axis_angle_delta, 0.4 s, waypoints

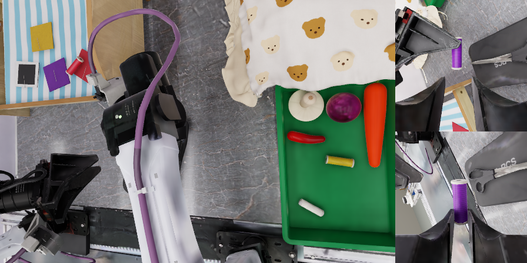R 246 -71 211, -26 77 -59, 52 -40 -76, 19. L 223 -1 254, 11 -81 -57, -65 38 -66, 36. Camera 301 -349 675, -1 29 -96, 1 -96 -29

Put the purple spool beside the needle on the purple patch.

right position: -0.3 1.5 1.5; rotation: 0.79 0.20 0.57 5.4; gripper: 0.5
left position: 0.0 0.0 0.0; rotation: -0.75 0.09 -0.66 0.1; gripper: 3.6
